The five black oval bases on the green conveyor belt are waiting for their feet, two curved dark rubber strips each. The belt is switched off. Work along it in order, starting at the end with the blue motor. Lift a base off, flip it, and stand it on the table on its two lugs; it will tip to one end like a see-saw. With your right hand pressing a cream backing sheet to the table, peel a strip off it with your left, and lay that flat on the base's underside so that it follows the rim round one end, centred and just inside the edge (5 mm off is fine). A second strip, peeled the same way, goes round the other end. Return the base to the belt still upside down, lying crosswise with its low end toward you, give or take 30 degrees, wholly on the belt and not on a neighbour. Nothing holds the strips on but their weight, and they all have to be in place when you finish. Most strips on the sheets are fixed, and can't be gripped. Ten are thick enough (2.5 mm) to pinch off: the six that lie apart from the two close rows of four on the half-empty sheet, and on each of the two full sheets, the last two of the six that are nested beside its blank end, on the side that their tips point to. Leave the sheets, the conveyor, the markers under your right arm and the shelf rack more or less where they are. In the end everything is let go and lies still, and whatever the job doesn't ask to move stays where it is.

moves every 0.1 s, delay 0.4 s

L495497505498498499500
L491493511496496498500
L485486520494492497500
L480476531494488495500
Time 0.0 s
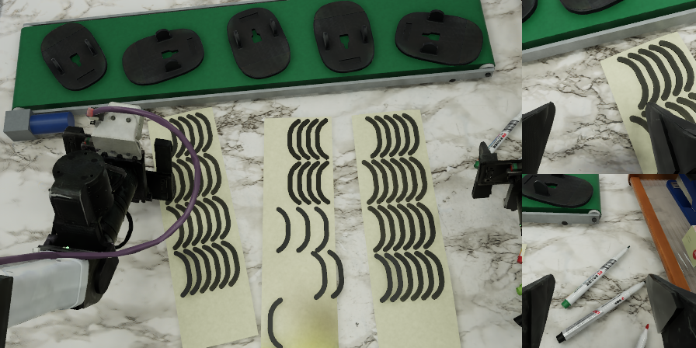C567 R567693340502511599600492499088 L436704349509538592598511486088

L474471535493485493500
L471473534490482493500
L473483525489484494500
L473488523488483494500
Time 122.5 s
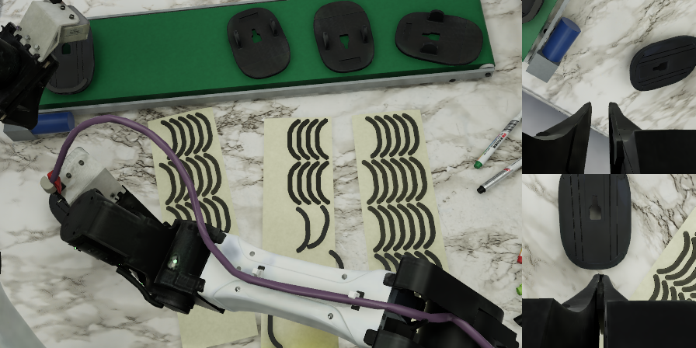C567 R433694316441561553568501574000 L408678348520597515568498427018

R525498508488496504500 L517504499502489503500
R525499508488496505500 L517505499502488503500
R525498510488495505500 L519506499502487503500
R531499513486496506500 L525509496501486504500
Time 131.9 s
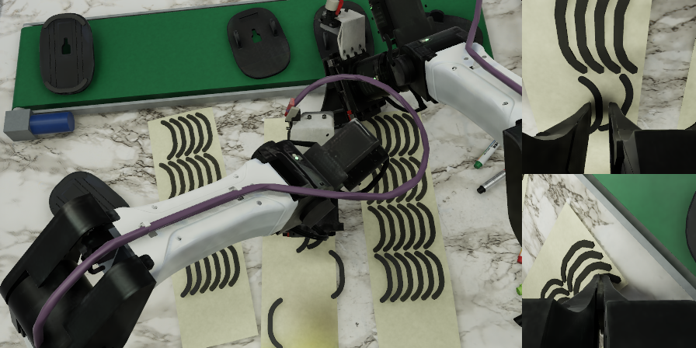C567 R501711359425565511559558555000 L497712321500594535600500500018

R502507498 L494504497501500506500
R502507498 L494502497504500509500
R502507498 L494500497507500511496
R502507498 L493499498508499513496
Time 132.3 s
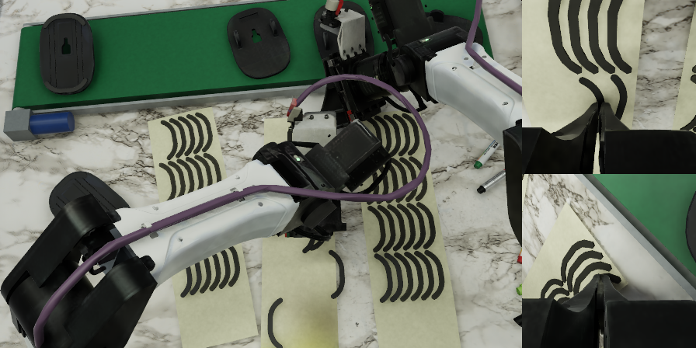C567 R501711359425565511559558556000 L498712321502593536600498499005

R502507498499501497500 L493497498509499513496
R502507498 L493496498509499513496
R502507498 L493493498506499510496
R502507498 L493490499503499507496
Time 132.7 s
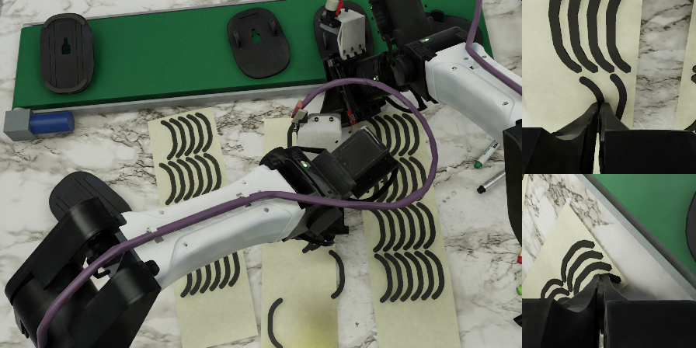C567 R501711359425565511559558556000 L499712321498592540600503498005

R502507498 L493486499501498504496
R502507498 L494483499500498503496
R502507498 L495480500
R502507498 L498477502
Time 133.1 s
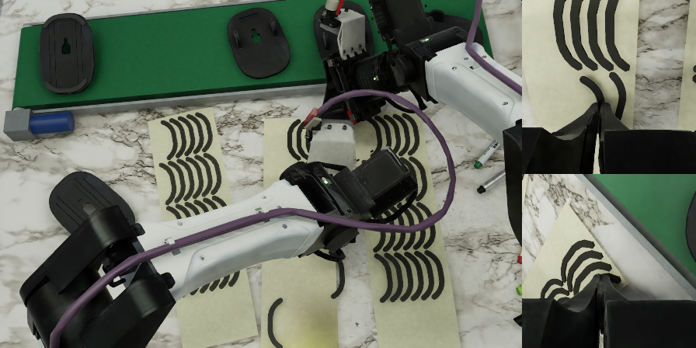C567 R501711359425565511559558556000 L499712321490587548599512498005

R502507498 L503477505503499498496
R502507498499501497500 L505477507504499497496
R502507498 L507478508505499496496
R502507498 L508478509505499496496
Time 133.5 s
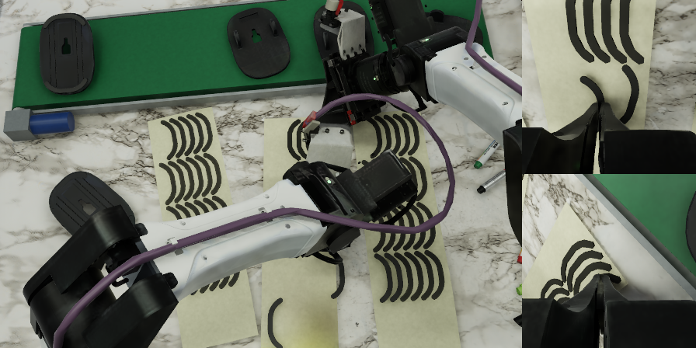C567 R501711359425565511559558556000 L496712319485588546598518498004

R502507498 L508478509505499495496
R502507498499501497500 L509478509505499495496
R502507498 L507481508505499496496
R502507498 L505484506504499497496
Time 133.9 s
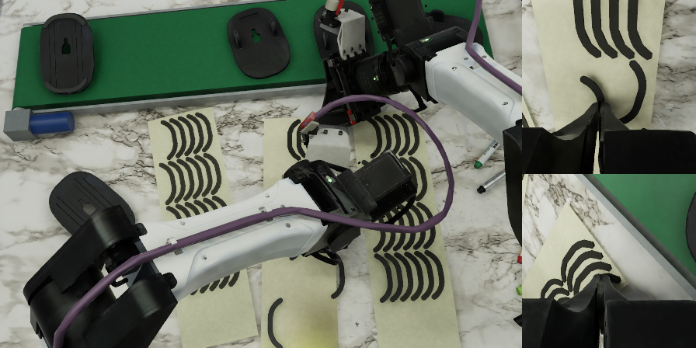C567 R501711359425565511559558556000 L495711318483588544598520498004

R502507498499501497500 L502487504504499498496
R502507498499501497500 L500489503503499498496
R502507498 L500492502
R502507498499501497500 L500496501
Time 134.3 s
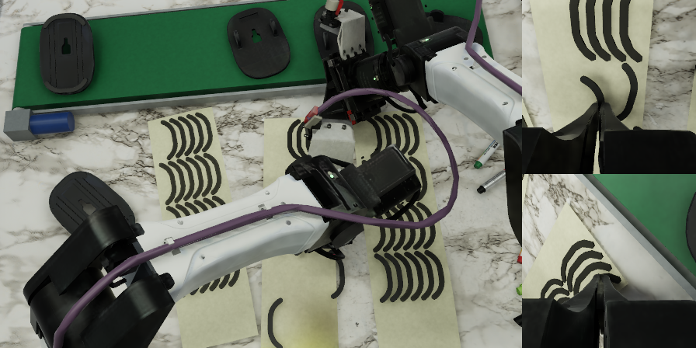C567 R501711359425565511559558556000 L496709319485588546598518498004

R502507498499501497500
R502507498499501497500 L499503500
R502507498499501497500 L499504499
R502507498499501497500 L499504499
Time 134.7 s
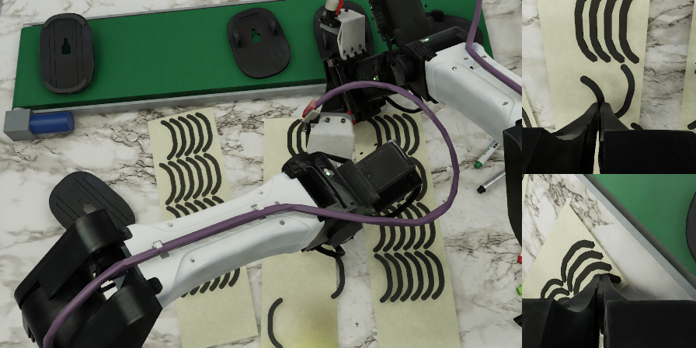C567 R501711359425565511559558556000 L497705320487587548599515500004

R502507498499501497500 L499504499
R502507498499501497500 L499503500
R502507498499501497500 L499504499
R502507498499501497500 L500503499
R502507498499501497500 L500503499
R502507498499501497500 L499503500
R502507498499501497500 L499494500499502501496
R502507498 L500485500499504502496
R502507498499501497500 L492475499498508503496
R502507498499501497500 L485464500497512504496
R502507498499501497500 L472465498497516504496
R502507498499501497500 L461468497497518504496
R502507498499501497500 L454478496496518504496
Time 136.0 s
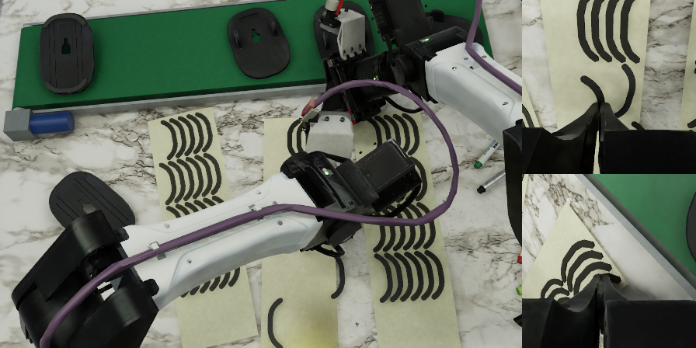C567 R501711359425565511559558556000 L496705320486587548599516499004

R502507498499501497500 L452490494495518505496
R502507498499501497500 L457497496495519504496
R502507498499501497500 L459500496496520503496
R502507498499501497500 L474499499497516501496
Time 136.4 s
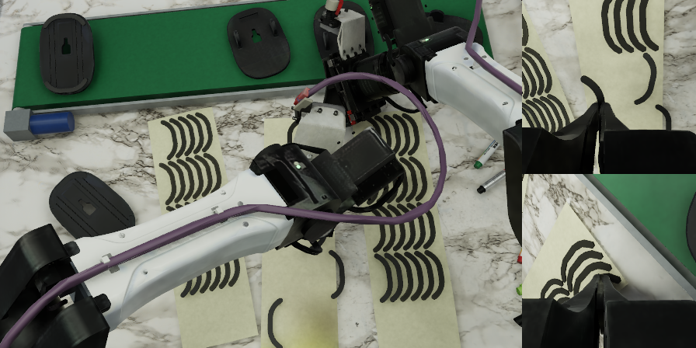C567 R501711359425565511559558556000 L489696319488586549597521487004

R502507498499501497500 L475497500498516500496
R502507498499501497500 L474498501498517500496
R502507498499501497500 L463502498498518501496
R502507498499501497500 L472500499498515500496
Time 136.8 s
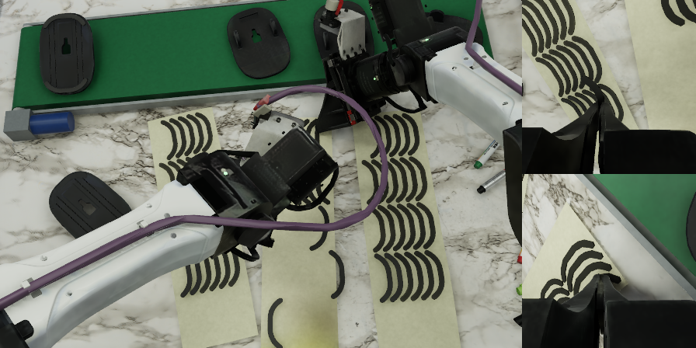C567 R501711359425565511559558556000 L472695317488588546593527473004

R502507498499501497500 L475499500499516499496
R502507498499501497500 L475500501499518499496
R502507498499501497500 L465504499498519501496
R502507498499501497500 L474502500499516500496
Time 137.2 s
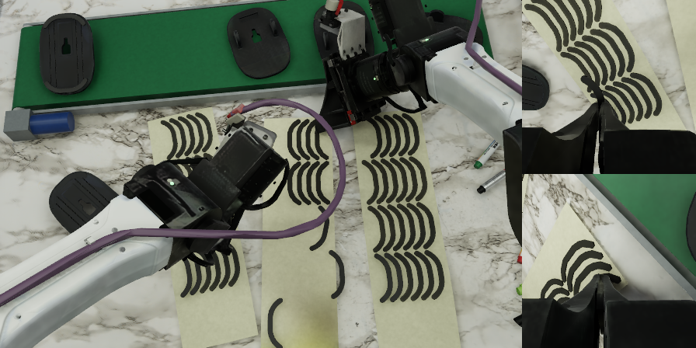C567 R501711359425565511559558556000 L461695316491589546588529462004

R502507498499501497500 L477503502500517500496
R502507498499501497500 L477507503499518500496
R502507498499501497500 L471510502499517500496
R502507498499501497500 L480506503500515499496
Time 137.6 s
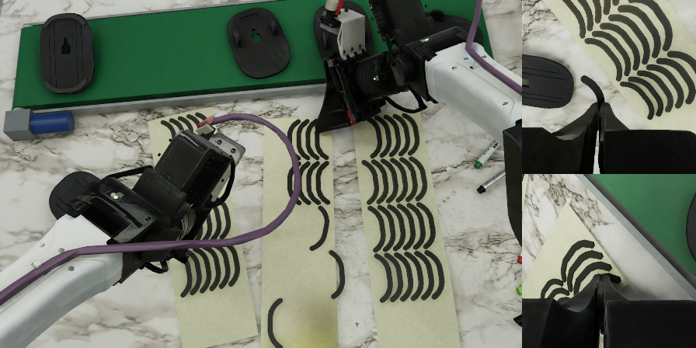C567 R501711359425565511559558556000 L449696315493589545583530452004

R502507498499501497500 L491508506501514498496
R502507498499501497500 L498511508501512497496
R502507498499501497500 L497515508501510497496
R502507498499501497500 L496515508501508497496
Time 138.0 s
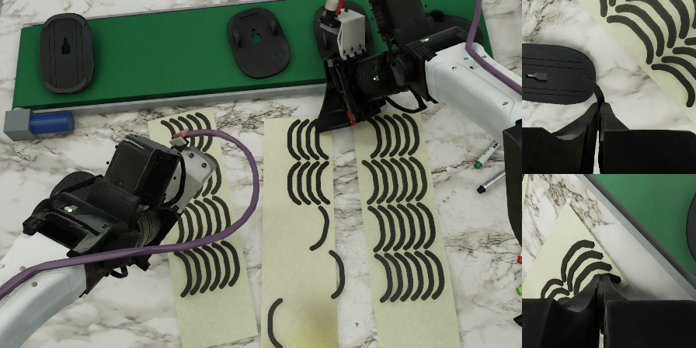C567 R501711359425565511559558556000 L438698314495590544577532444004

R502507498499501497500 L500510509501507496496
R502507498499501497500 L503508510502506496496
R502507498499501497500 L505508510502505496496
R502507498499501497500 L505511508501504496496
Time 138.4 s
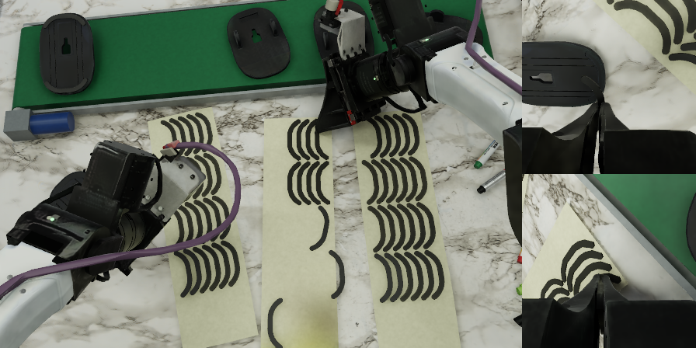C567 R501711359425565511559558556000 L434701313497590543572532438004

R502507498499501497500 L504513507500503496496
R502507498499501497500 L503513507500503496496
R502507498499501497500 L504511507500503496496
R502507498499501497500 L505507506500503496496
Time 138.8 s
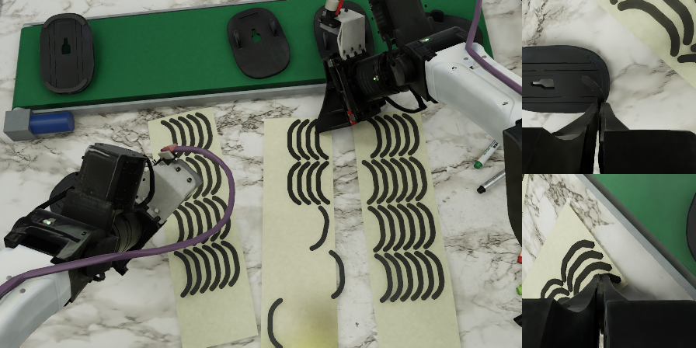C567 R501711359425565511559558556000 L433703315498589545570533437004

R502507498499501497500 L506505506501503496496
R502507498499501497500 L506504505500503496496
R502507498499501497500 L506504505500503496496
R502507498499501497500 L506504504500503496496
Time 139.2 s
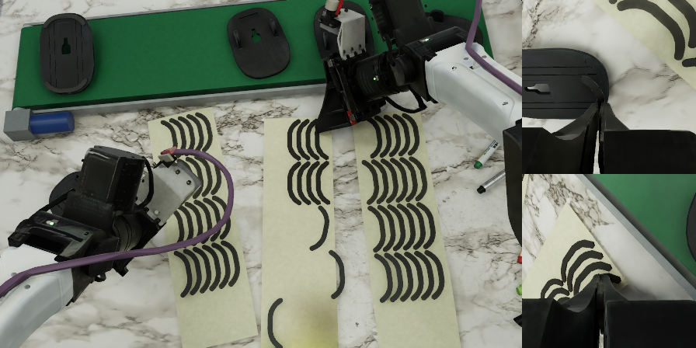C567 R501711359425565511559558556000 L432706315498590544570533437004

R502507498499501497500 L505503504500502497496
R502507498499501497500 L504502502
R502507498499501497500 L502501501
R502507498499501497500
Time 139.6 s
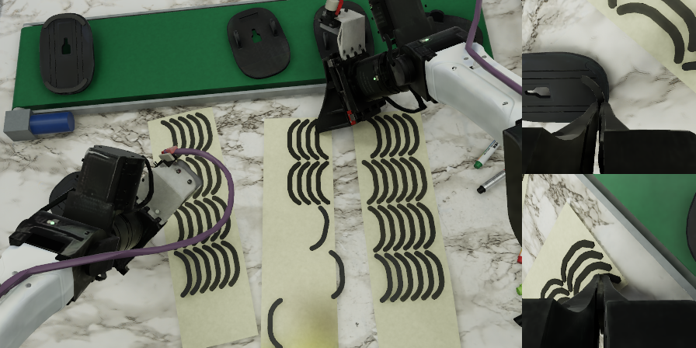C567 R501711359425565511559558556000 L433706316499590545570532436004

R502507498499501497500
R502507498499501497500
R502507498499501497500
R502507498499501497500
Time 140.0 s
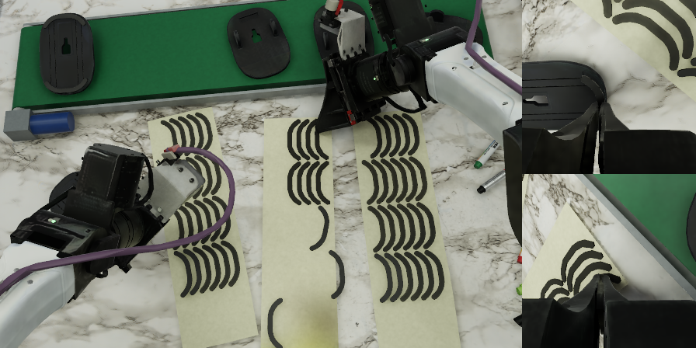C567 R501711359425565511559558556000 L434707317502589545569531435004

R502507498499501497500 L497503499
R502507498499501497500 L495505499501498500496
R502507498499501497500 L495505500
R502507498499501497500 L496505502
R502507498499501497500 L498503504
R502507498499501497500 L498504505
R502507498499501497500 L499505504
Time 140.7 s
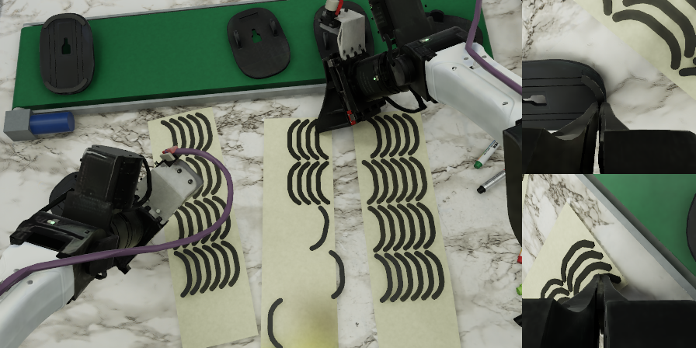C567 R501711359425565511559558556000 L433708316502590544570530435004

R502507498499501497500 L500504504
R502507498499501497500 L500503504
R502507498499501497500 L500501503
R502507498499501497500 L500500502
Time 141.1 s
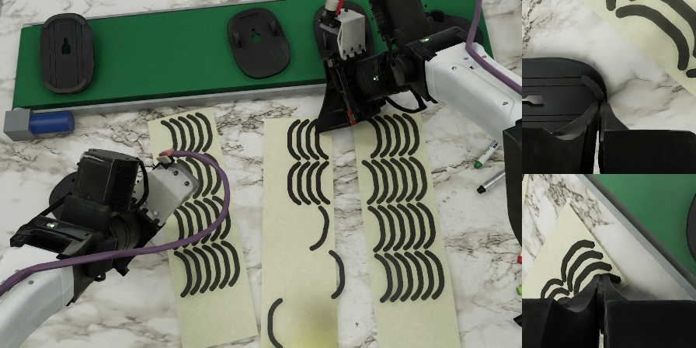C567 R501711359425565511559558556000 L432710316501589545571531436004

R502507498499501497500 L501499502
R502507498499501497500 L501499502
R502507498499501497500 L501499502
R502507498499501497500
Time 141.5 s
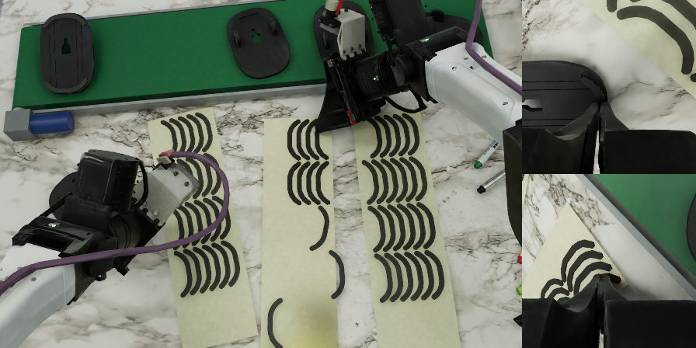C567 R501711359425565511559558556000 L432711317501589545571531436004

R502507498499501497500
R502507498499501497500
R502507498499501497500
R502507498499501497500
R502507498499501497500
R502507498499501497500
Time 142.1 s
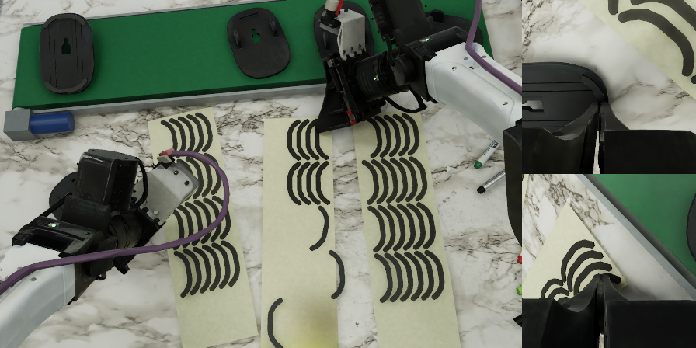C567 R501711359425565511559558556000 L432711317502589546571531436004

R502507498499501497500
R502507498499501497500
R502507498499501497500
R502507498499501497500 L500500499500499500514
R502507498499501497500 L500500499500499500506
R502507498499501497500
R502507498499501497500
R502507498499501497500 L500497501501500499500
R502507498499501497500 L500494502503500499500
R502507498499501497500 L501489503505500498500
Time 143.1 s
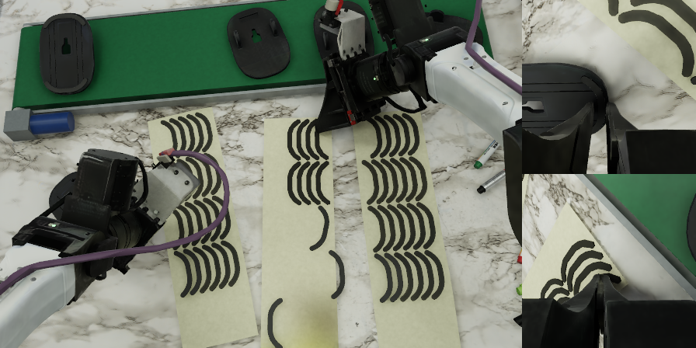C567 R501711359425565511559558556000 L432711317502589546571531436012

R502507498499501497500 L501484505507500498500
R502507498499501497500 L501476504505500498500
R502507498499501497500 L500472501501500499500
R502507499499501497500 L504465497497502502500
R502507498499501497500 L508456497495505504500
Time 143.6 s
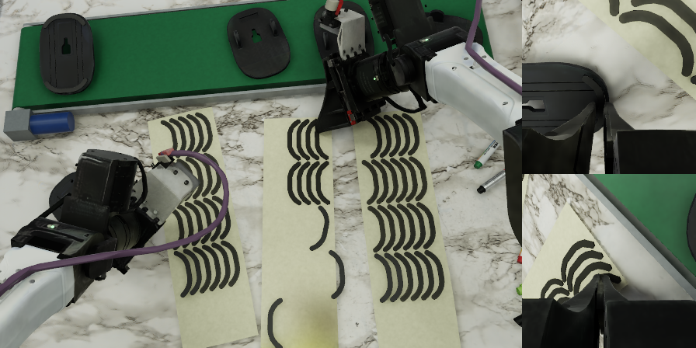C567 R501711359425565511559558556000 L432710317502588547571532437010

R502507499499501497500 L516461494494512507500
R502507498499501497500 L521471489492517511500
R502507499499501497500 L524485484491521514500
R502507499499501497500 L523493484491523516500
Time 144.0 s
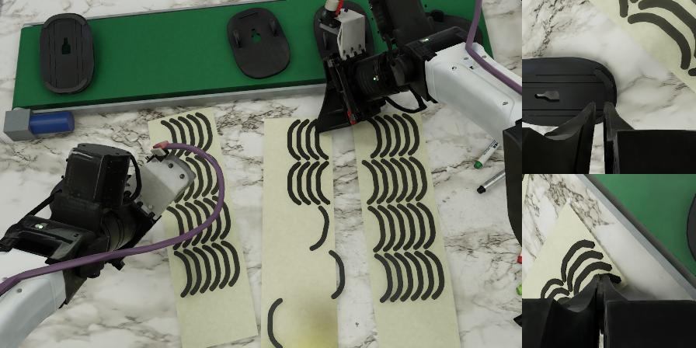C567 R501711359425565511559558556000 L432703318503587549571533437010

R502507498499501497500 L522496487492524516500
R502507498499501497500 L522495491493524515500
R502507499499501497500 L523493494495524514500
R502507499499501497500 L524493495496525514500
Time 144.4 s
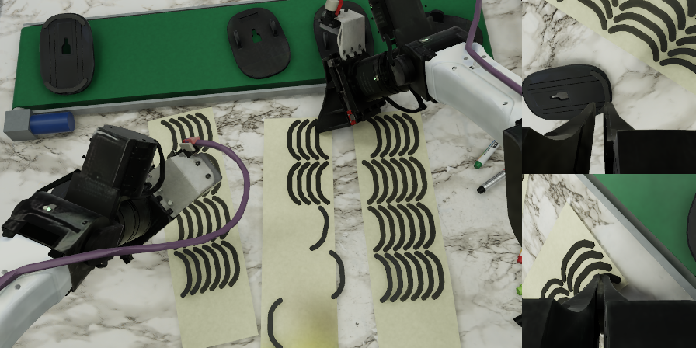C567 R501711359425565511559558556000 L441695316506590544557533425010

R502507498499501497500 L525494494496526514500
R502507498499501497500 L524494494496526514500
R502507498499501497500 L525494495496526513500
R502507498499501497500 L525493495496526512500
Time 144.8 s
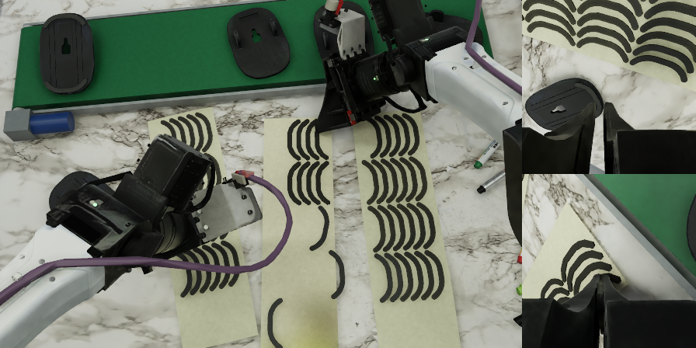C567 R501711359425565511559558556000 L449696313504593536532532411010

R502507499499501497500 L525493495495527512500
R502507498499501497500 L526494494495528511500
R502507498499501497500 L526494494495528511500
R502507499499501497500 L526495492495529511500
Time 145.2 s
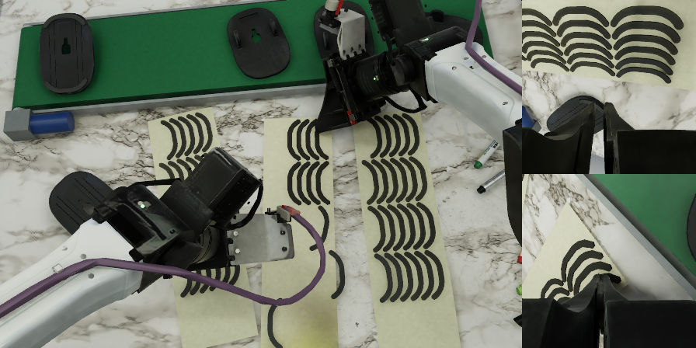C567 R501711359425565511559558556000 L457696310503595530505530405010

R502507498499501497500 L527495492494529510500
R502507499499501497500 L528496491494529510500
R502507499499501497500 L528496491493529509500
R502507498499501497500 L528497490493530509500
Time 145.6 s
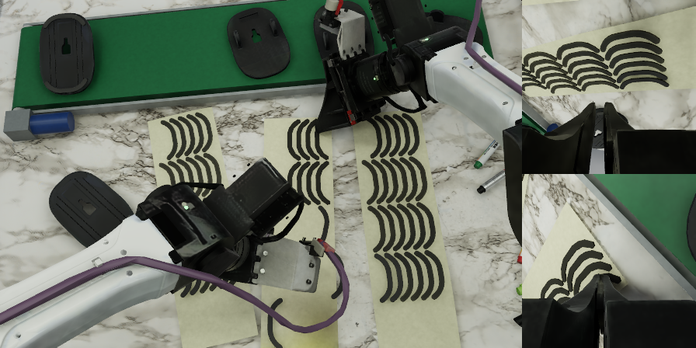C567 R501711359425565511559559556000 L466696309502597526477526406010

R502507498499501497500 L528497489493530508500
R502507498499501497500 L528497488492531508500
R502507498499501497500 L529497488492531507500
R502507499499501497500 L529497488492531507500
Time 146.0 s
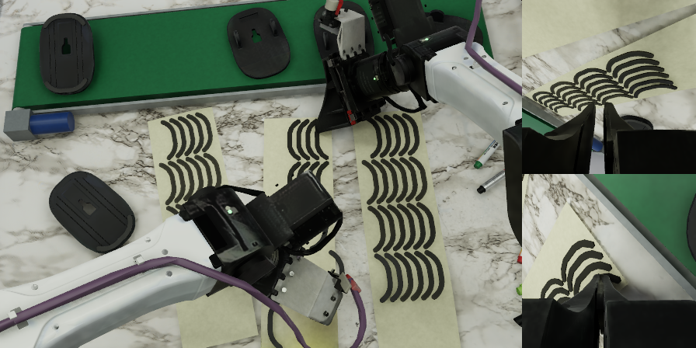C567 R501711359425565511559559556000 L475696307501598522452520415010

R502507498499501497500 L528497487492531507500
R502507498499501497500 L528498486492531507500
R502507498499501497500 L528498486492531507500
R502507499499501497500 L527498486492532506500
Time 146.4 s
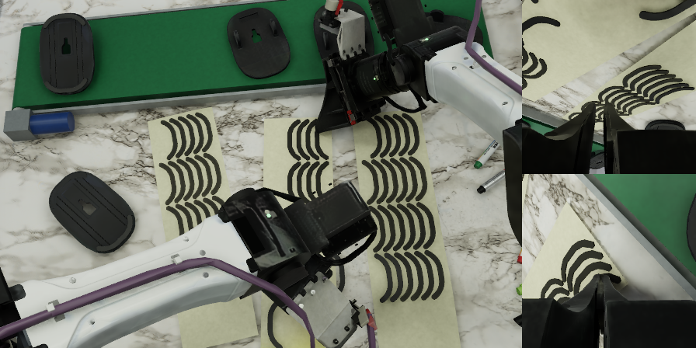C567 R501711359425565511559559556000 L484696305501599517429513430010

R502507499499501497500 L527499486491532506500
R502507498499501497500 L526501485491532506500
R502507498499501497500 L527506485491532505500
R502507499499501497500 L526511484492531504500
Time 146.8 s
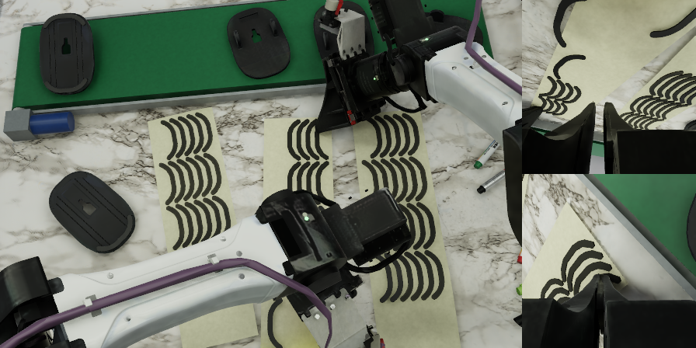C567 R501711359425565511559559556000 L493697304502599512413507452010

R502507498499501497500 L519517486493525503500
R502507498499501497500 L513519488495518502500
R502507498499501497500 L509519491497512501500
R502507499499501497500 L507519492497509500500
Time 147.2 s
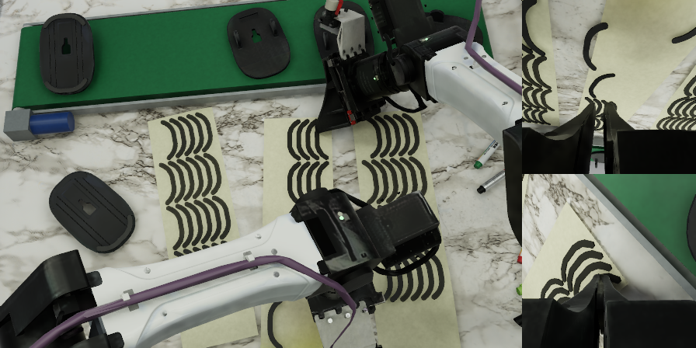C567 R501711359425565511559559556000 L502698302502600506403503477010

R502507498499501497500 L503517491497507501500
R502507498499501497500 L502516492497505501500
R502507498499501497500 L501514492498504501500
R502506498 L500514492498503502500
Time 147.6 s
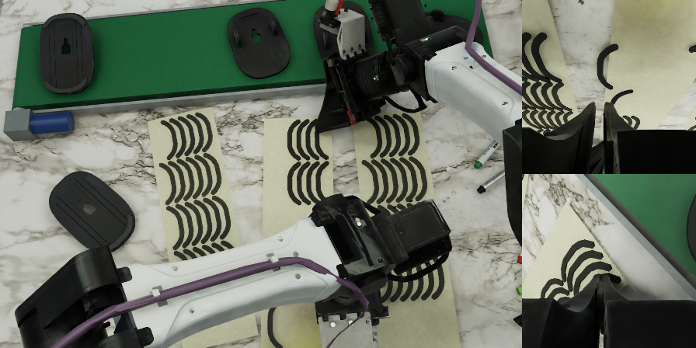C567 R501711359425565511559559556000 L506703301502600503400502493010

R502506498 L499515492498503502500
R502506498 L499515492498503502500
R502506498 L498513492498502502500
R502506498 L499510492497502502500
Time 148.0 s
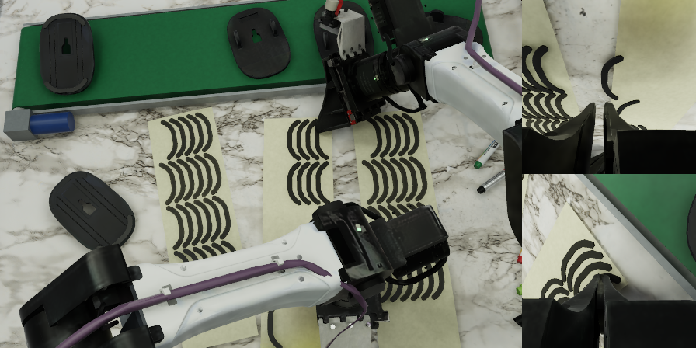C567 R501711359425565511559559556000 L507706301503600503400503496010

R502506498 L499507493497502503500
R501506498 L498506492497502503500
R502506498 L497505492497502503500
R502506498 L498503492498502503500
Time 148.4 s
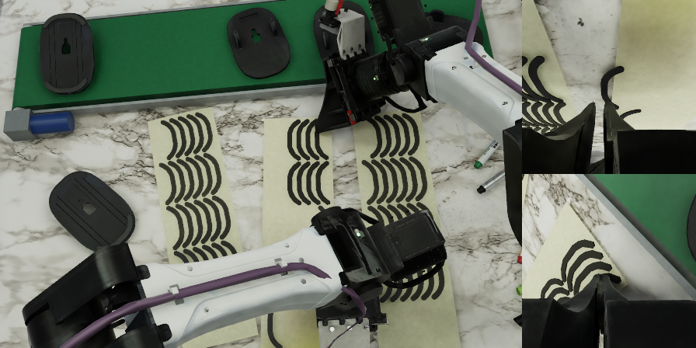C567 R501711359425565511559559556000 L507709301504600503400504496010

R502506498 L498503493498502503500
R502506498 L498502494498502502500
R502506498 L498501497
R502506498 L497499499
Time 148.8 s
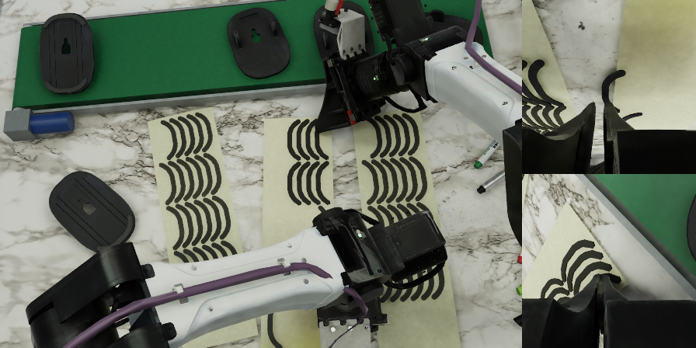C567 R501711359425565511559559556000 L507710301504600502400504496010

R502506498 L497498500
R502506498 L498498500
R502506498 L499498500
R502506498
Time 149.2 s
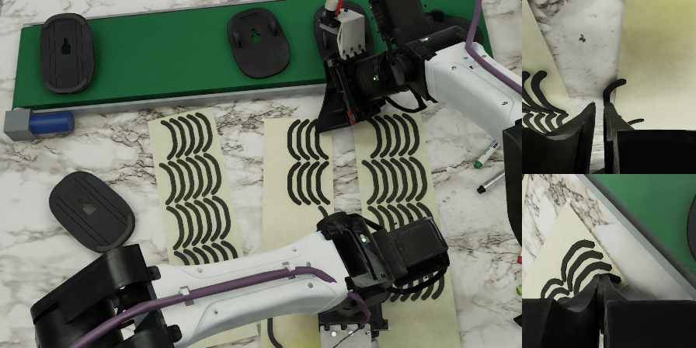C567 R501711359425565511559559556000 L508711299503600501400503498010

R502506498 L501498501
R502506498 L501498501
R502506498 L501498501
R502506498 L501498501
